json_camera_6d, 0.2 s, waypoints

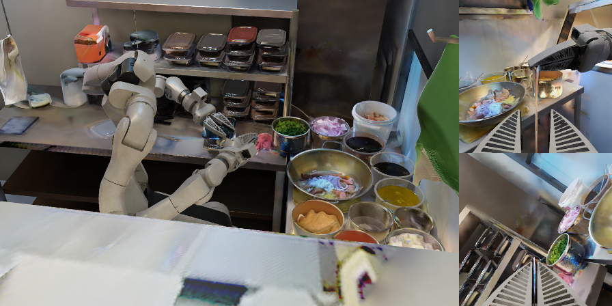R 94 -61 1790, 49 -42 76, 43 88 20, 3. L -7 -85 1899, 70 58 -41, -70 47 -53, 39. Camera 1219, 0 -83 -56
{"right": {"position": [0.094, -0.061, 1.790], "rotation": [0.757, -0.227, -0.612, 0.429, 0.880, 0.205], "gripper": 0.003}, "left": {"position": [-0.007, -0.085, 1.899], "rotation": [0.120, -0.663, -0.739, -0.704, 0.468, -0.534], "gripper": 0.039}}

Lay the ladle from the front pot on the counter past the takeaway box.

{"right": {"position": [0.090, -0.064, 1.794], "rotation": [0.761, -0.226, -0.609, 0.431, 0.877, 0.213], "gripper": 0.000}, "left": {"position": [-0.004, -0.085, 1.896], "rotation": [0.114, -0.656, -0.746, -0.705, 0.476, -0.527], "gripper": 0.040}}
